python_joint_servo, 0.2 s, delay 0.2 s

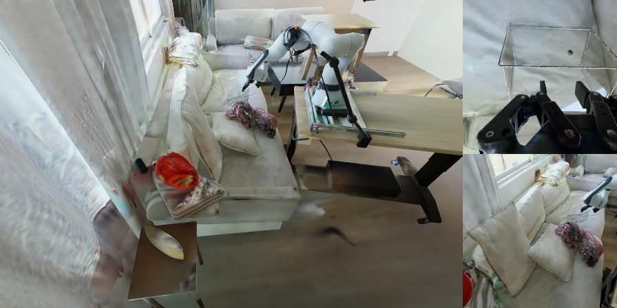R joints -54 85 16 -72 12 183 -53, 567 -506 162, 44 -21 -87, 29 95 -8, 46. Camera 385 1268 1098, 12 -70 -71, -99 -17 0
arm.servo_j([-0.940, 1.479, 0.282, -1.250, 0.208, 3.188, -0.926])
arm.gripper.move(0.046)

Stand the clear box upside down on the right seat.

arm.servo_j([-0.916, 1.562, 0.281, -1.132, 0.203, 3.169, -0.923])
